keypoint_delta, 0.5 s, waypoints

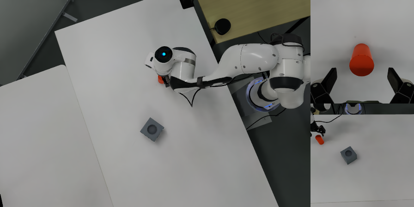R 36 1411 371, 1 100 1, -34 -1 94, 86. Camera 1504, 0 99 16, 100 0 0

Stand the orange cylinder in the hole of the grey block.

R497545506498500498497501498
